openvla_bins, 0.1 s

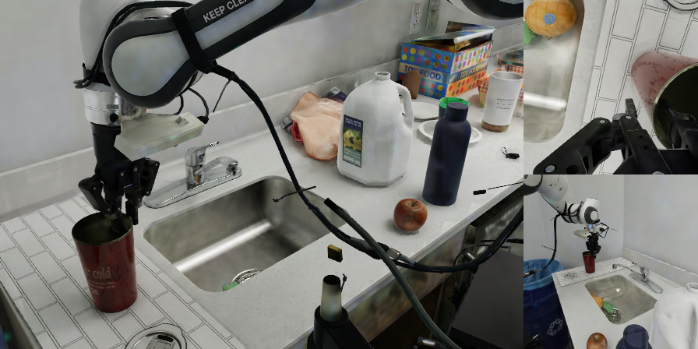R -217 73 748, -6 92 40, -57 30 -77, 27. Camera 550, 0 -88 -47

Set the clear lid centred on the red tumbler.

128 128 128 128 128 128 80
